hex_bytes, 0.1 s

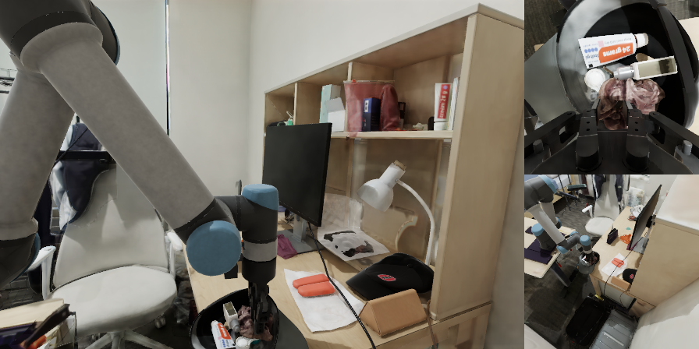R 2 400 519, 0 100 0, -23 0 97, 31. Camera 451, 0 14 99, 100 -3 0

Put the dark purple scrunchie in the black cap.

8077E87B6800800800A12
